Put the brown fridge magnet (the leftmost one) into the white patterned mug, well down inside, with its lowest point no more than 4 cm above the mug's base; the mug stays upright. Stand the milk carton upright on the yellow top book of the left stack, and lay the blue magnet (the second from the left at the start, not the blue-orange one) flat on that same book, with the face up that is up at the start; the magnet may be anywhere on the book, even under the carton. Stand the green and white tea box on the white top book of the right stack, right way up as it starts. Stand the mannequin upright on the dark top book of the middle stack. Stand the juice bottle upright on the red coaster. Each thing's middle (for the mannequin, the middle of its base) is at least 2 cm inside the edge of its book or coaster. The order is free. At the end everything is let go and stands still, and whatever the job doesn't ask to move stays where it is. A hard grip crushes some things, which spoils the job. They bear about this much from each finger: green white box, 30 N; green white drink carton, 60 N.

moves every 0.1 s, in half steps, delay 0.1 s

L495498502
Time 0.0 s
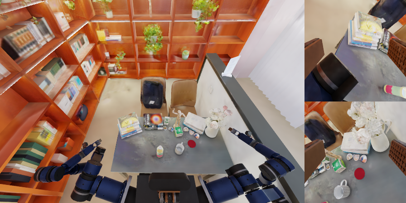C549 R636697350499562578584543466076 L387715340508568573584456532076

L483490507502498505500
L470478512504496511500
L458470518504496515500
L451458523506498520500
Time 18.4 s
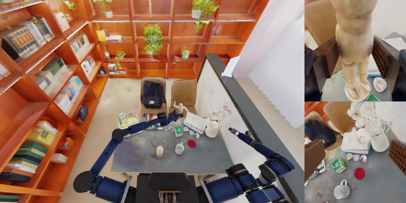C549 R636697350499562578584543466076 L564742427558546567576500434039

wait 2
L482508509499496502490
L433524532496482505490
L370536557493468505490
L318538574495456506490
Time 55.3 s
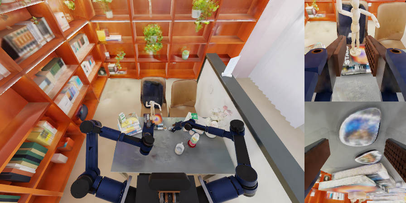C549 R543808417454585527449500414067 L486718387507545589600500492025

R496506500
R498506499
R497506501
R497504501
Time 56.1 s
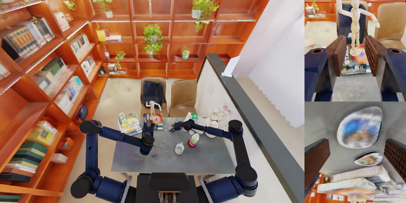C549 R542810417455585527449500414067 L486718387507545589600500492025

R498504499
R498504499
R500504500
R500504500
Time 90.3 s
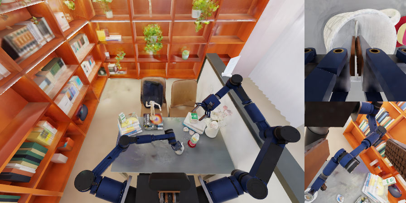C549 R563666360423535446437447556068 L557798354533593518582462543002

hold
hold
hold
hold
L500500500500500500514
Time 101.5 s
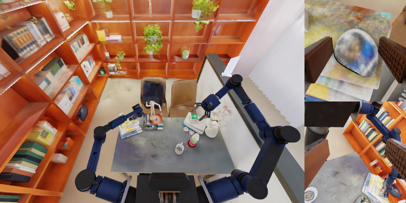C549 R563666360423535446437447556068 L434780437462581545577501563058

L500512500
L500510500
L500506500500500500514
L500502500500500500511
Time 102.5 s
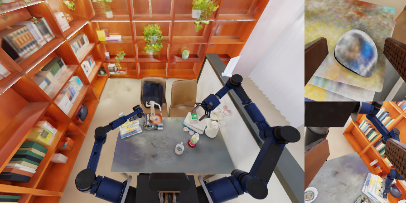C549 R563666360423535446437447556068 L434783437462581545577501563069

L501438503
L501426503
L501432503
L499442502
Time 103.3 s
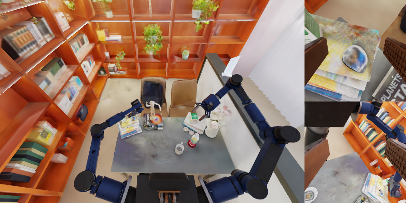C549 R563666360423535446437447556068 L435764438462581546578500563069

hold
hold
hold
hold
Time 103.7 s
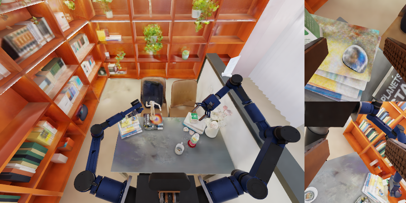C549 R563666360423535446437447556068 L435764438462581546578500563069

hold
hold
hold
hold
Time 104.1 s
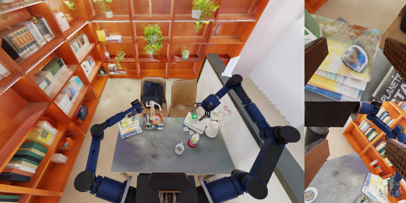C549 R563666360423535446437447556068 L435764438462581546578500563069

hold
hold
hold
hold
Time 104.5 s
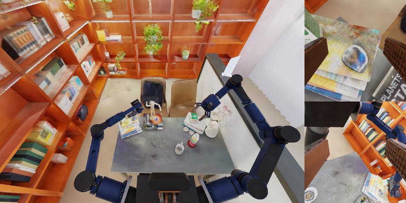C549 R563666360423535446437447556068 L435764438462581546578500563069

done
